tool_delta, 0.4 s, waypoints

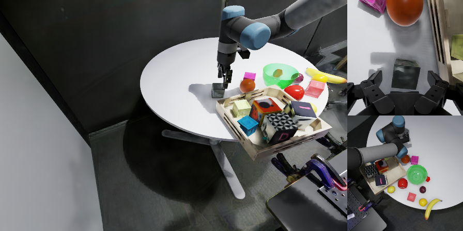R 192 471 666, 0 100 -1, 5 -1 -100, 84. Camera 548, -6 71 70, 100 8 0

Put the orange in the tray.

R566495491501500433501
